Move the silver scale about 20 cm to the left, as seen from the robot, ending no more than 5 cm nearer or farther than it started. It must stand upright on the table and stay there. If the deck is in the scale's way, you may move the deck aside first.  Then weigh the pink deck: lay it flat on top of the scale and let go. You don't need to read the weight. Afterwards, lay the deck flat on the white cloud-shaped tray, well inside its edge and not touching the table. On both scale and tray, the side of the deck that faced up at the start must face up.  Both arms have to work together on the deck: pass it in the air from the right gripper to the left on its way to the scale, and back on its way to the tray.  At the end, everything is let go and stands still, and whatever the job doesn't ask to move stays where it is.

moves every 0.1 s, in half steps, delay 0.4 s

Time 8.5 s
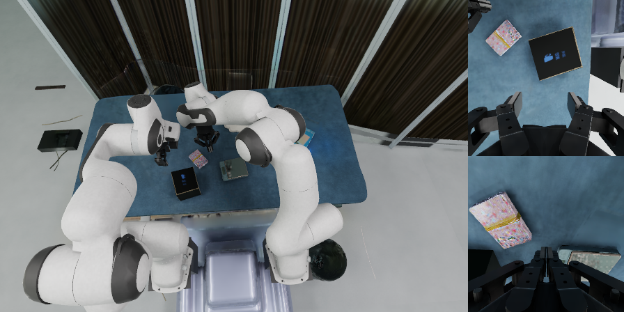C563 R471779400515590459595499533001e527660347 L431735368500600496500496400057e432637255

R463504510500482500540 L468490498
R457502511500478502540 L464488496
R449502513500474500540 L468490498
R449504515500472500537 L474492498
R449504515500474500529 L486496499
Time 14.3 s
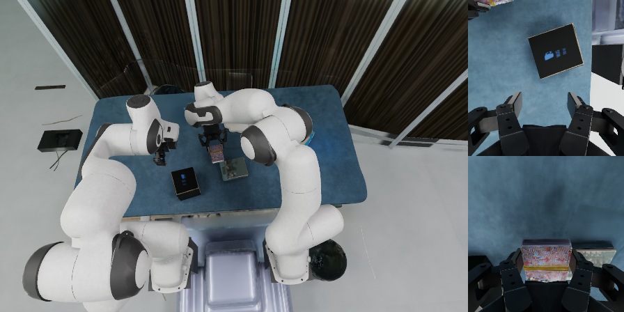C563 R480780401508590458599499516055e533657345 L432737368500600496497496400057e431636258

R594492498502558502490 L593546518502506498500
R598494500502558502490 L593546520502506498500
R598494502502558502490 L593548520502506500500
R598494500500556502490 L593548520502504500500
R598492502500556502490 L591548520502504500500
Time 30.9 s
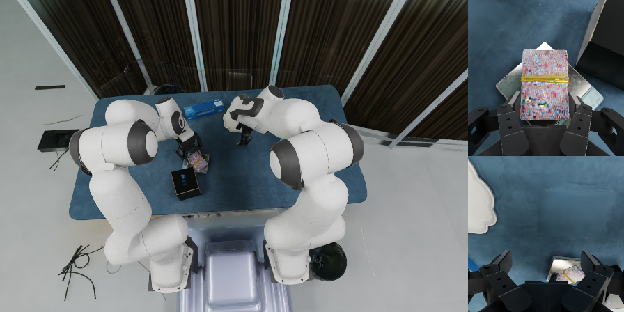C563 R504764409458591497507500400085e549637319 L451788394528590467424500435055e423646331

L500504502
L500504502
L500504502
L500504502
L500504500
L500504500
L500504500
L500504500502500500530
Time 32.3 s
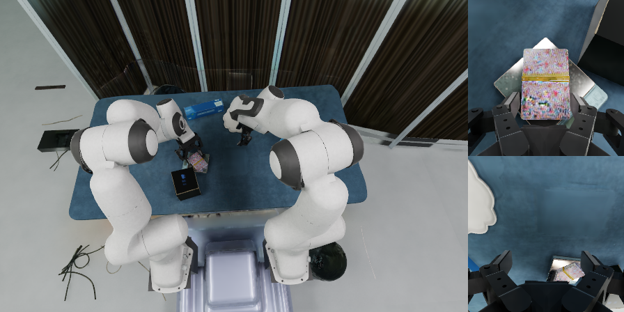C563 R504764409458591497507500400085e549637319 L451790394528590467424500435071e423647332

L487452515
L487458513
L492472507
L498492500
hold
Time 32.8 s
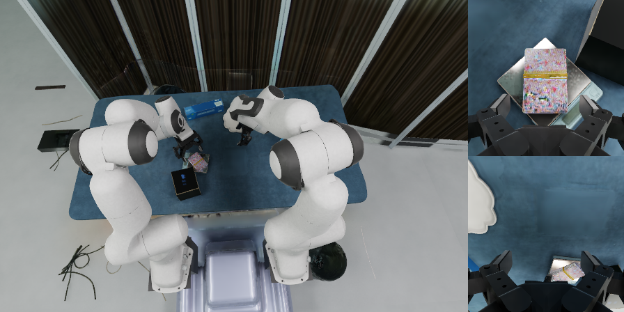C563 R504764409458591497507500400085e549637319 L449784396527591468424500435085e423646330

hold
hold
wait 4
L502508496500500500489
L504518492500500500489
L509528491500500500492
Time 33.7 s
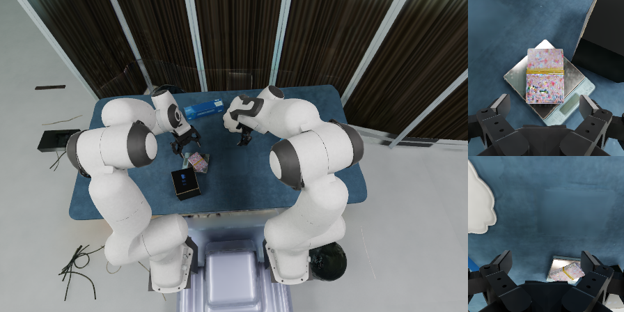C563 R504764409458591497507500400085e549637319 L448780397528590467424500435085e424645328

L510530493
L508524497
L506518498
L504516496
L504512498
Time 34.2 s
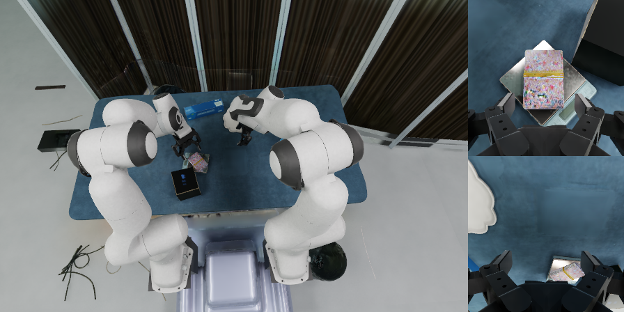C563 R504764409458591497507500400085e549637319 L449784395528590467424500435074e423645329

L504512498
L504512500
L506516496
L504514498
L502506500500500502460
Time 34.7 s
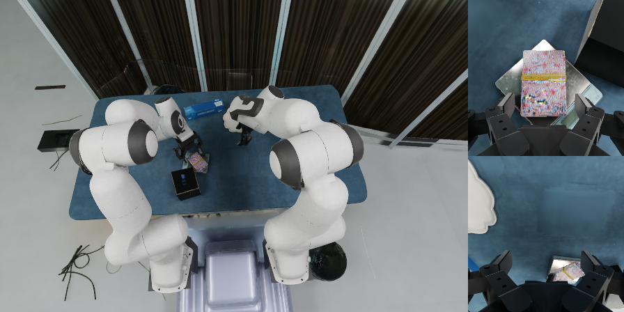C563 R504764409458591497507500400085e549637319 L450787394528590467424500436074e423647331

L500502504500500500460
L500502502500500500460
L500502502500500500460
L500504500500500500460
L500504500500500500460
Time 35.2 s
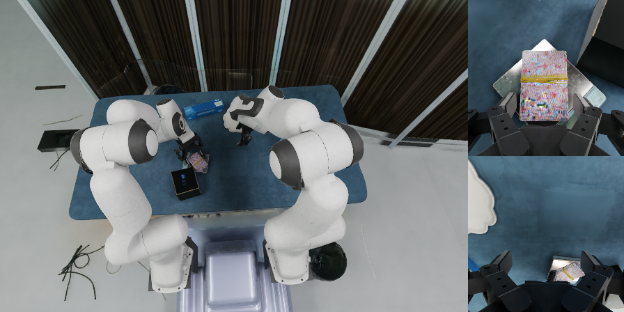C563 R504764409458591497507500400085e549637319 L451789394528590467424500435066e423647332

L500504500500500500460
hold
hold
hold
L500500500
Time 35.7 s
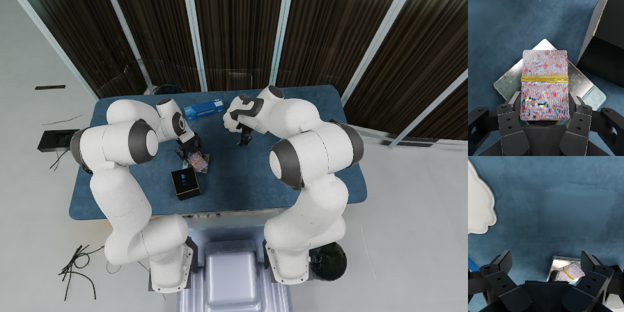C563 R504764409458591497507500400085e549637319 L451789394528590467424500435055e424647331

L500498500
L502486502500498500490
L506472502500496500490
L522460507500486500490
L537456510500476502490
L561468518500460500490
L577478523502448500490
L584486527502442500490
L588486528502440502490
L586484529502440500490
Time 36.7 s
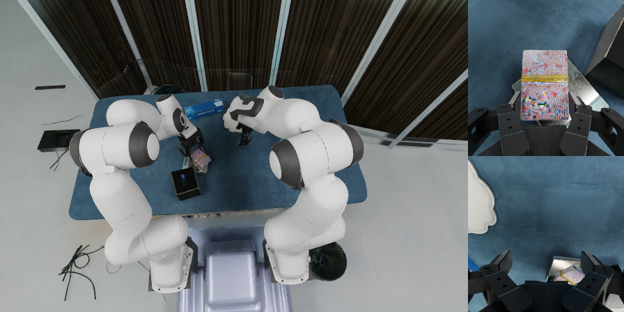C563 R504764409458591497507500400085e549637319 L456782396532590471434499425055e426644328

L584484529502442500490
L565488520500454500490
L553490517502464500490
L525494512500480500490
L512498505502490500490
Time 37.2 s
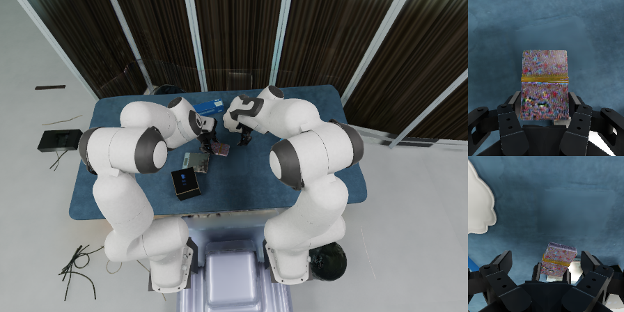C563 R504764409458591497507500400085e549637319 L479779404542590492483499401055e432643326

hold
L500496502
hold
hold
hold
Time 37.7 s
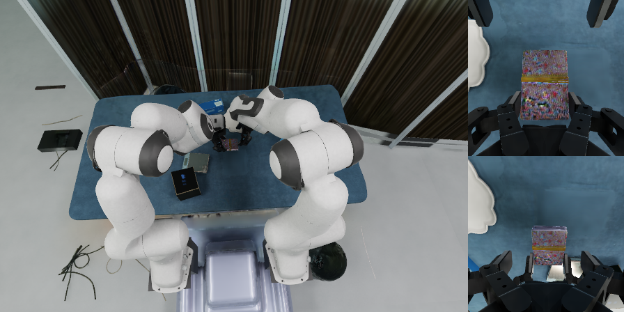C563 R504764409458591497507500400085e549637319 L488777408543590502506500400055e436643326

hold
hold
hold
hold
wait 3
R494514500500500500489
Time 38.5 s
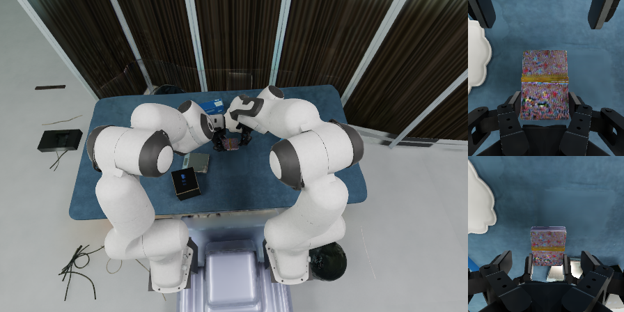C563 R504764409458591497507500400085e549637319 L488777407543590503506500400055e436643325

R488528499500500500489
R482540499500500500492
R482540501
R486530503
R488524503
R490518501
R492516501
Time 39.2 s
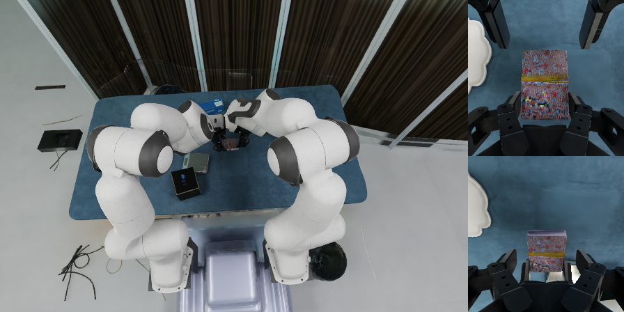C563 R502770408458591496507499400074e548638323 L488777407543590503506500400055e436643325

R494514502
R492516501
R490518501
R492516503
R496510504502500500460
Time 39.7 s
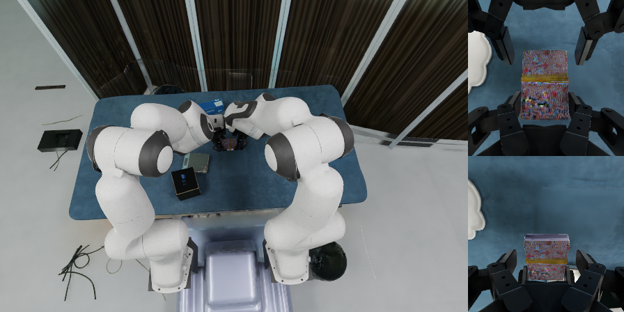C563 R500775408458591496507499400074e547640326 L488777407543590503506500400055e436643325

R498504504502500500460
R498502502500500500460
R498502500500500500460
R500502502500500500460
R500502502500500500460
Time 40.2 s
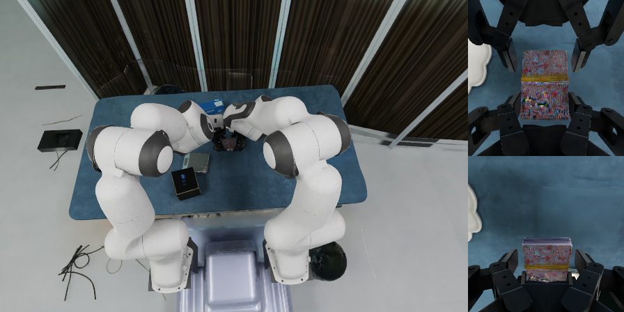C563 R499778408458591497507500400066e546641329 L488777407543590503506500400055e436643325

R500502502500500500460 L502500500498502500530
L502500500498502500530
L502500500498502500530
L498500504500498502522
L494494502500498502514
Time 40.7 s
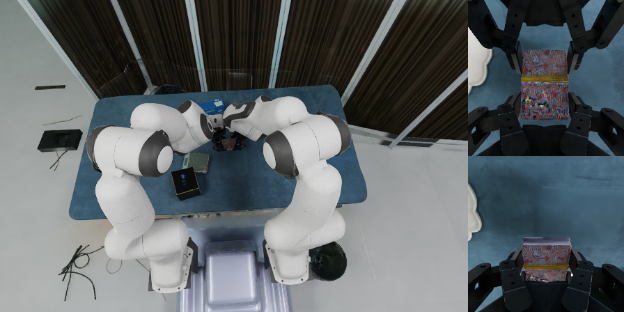C563 R499778408458591497507500400055e546641329 L488777408543590503507500400055e436643325

L490486499500500500506
L480462499
L472444496
R503502514 L468434496
R506504526 L470438494
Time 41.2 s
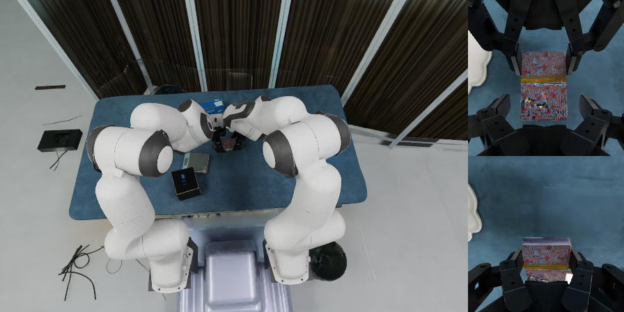C563 R499778408458591497507499400055e546641329 L488776408542591502506499400085e436641323

R516512559 L478458497
R521518579 L486474497
R526520598 L496492498
R524520600
R524518602
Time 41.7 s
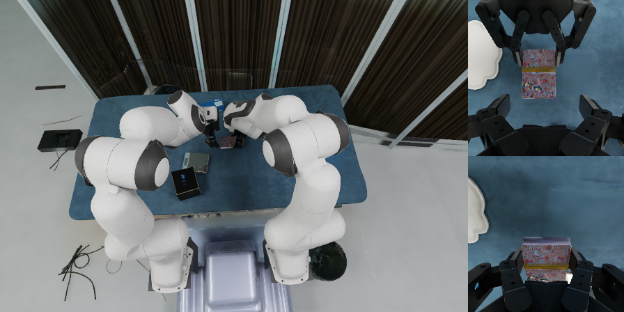C563 R500778412458591497507500400055e546643332 L481762407543590502506500400085e436637314

R524520604
R526520604
R526520602
R521516583
R516512567
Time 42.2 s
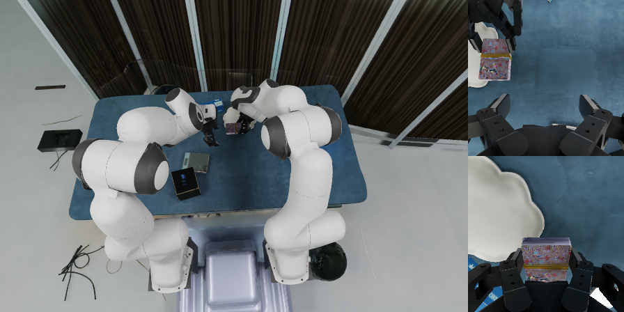C563 R506783437458591497507500400055e547654347 L480760407543590502506499400085e436636312

R508506539
R505504520
R502502504
R502502500
hold
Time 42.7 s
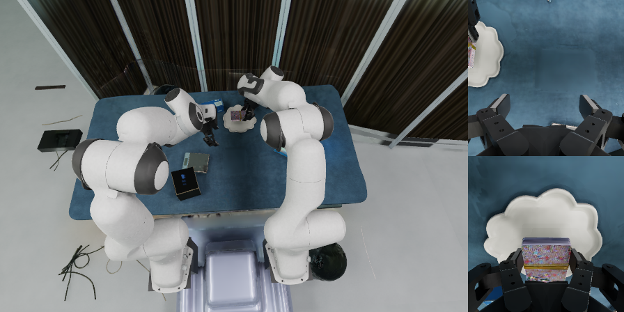C563 R512787459458591497507500400055e549668359 L480760407543590502506499400085e436636312

hold
hold
hold
hold
hold
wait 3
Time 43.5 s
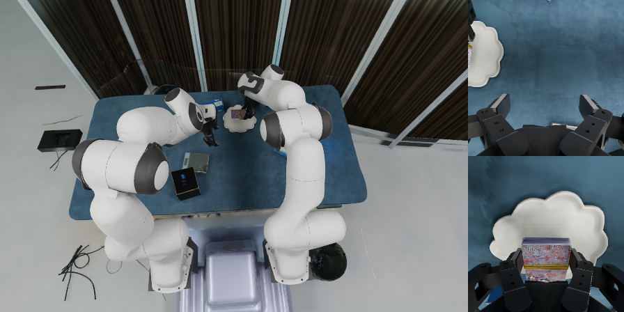C563 R512787460458591497507500400055e549669360 L480760407543590502506499400085e436636311

R500508500
R498514500
R496520500
R496520500
R498516500
R498514500
R498512502
R498512502
R498514502
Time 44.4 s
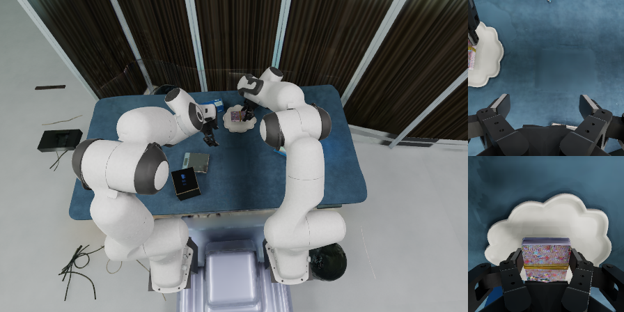C563 R512791459458591496507499400055e549672361 L480760407543590502506499400085e436636311

R498510500
R498506500
R498506500
R498506500
R498506500
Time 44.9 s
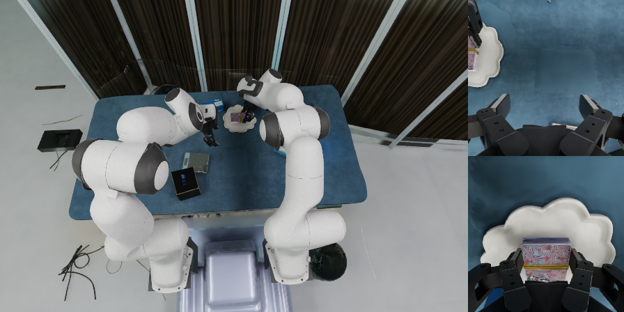C563 R512794459458591496507499400055e548673362 L480760407543590502506499400085e436636311

R498506500
R498506500
R498506500
R498506500
R498504500502502500530
R498504500502502500530
R498504498502500500530
R500502498500500500523
R506488502500500500514
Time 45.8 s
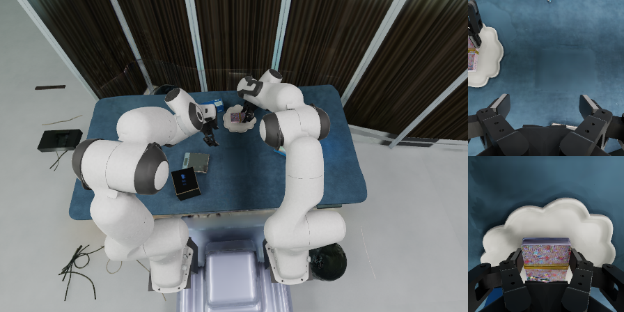C563 R511794459458591496507499400055e548673362 L480760407543590502506499400085e436636311

R510482501500500500505
R518460499
R526444498
R532434496
R530436496
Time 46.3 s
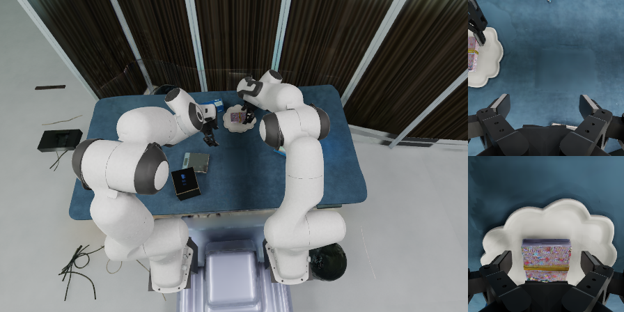C563 R512794460458591497506500400085e549672362 L480760407543590502506499400085e436636311

R520458495
R512476497
R506494496
R504498496
R502498496
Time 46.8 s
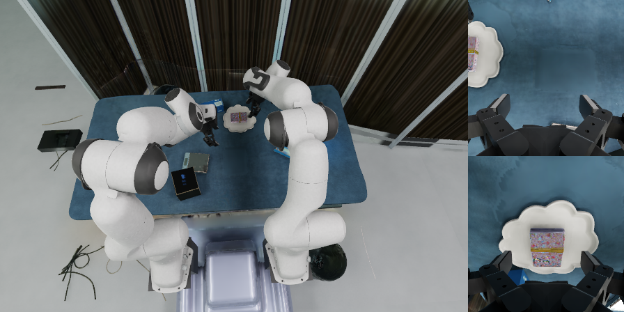C563 R518778460458591497507500400085e551665358 L480760407543590502506499400085e436636311

R500498496
R500498496
R500498496
hold
hold
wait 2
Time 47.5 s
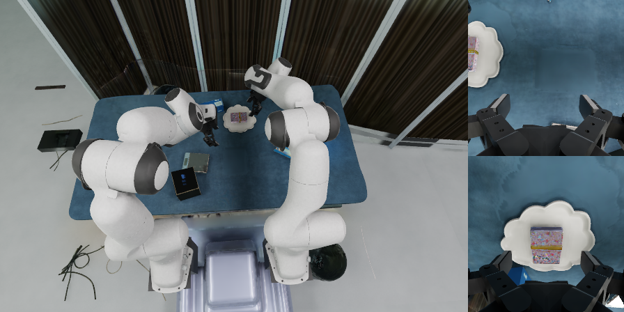C563 R519778460458591497507500400085e552664357 L480760407543590502506499400085e436636311

hold
hold
hold
hold
hold
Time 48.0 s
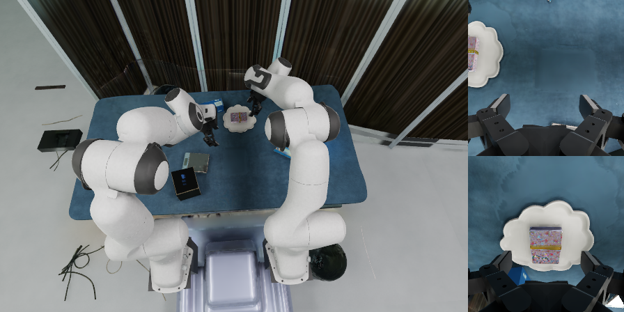C563 R519777460458591497507500400085e552664357 L480760407543590502506499400085e436636311

hold
hold
hold
hold
hold
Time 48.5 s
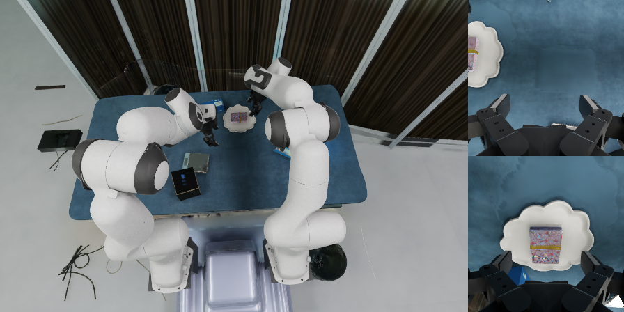C563 R519777460458591497507500400085e552664357 L480760407543590502506499400085e436636311

done
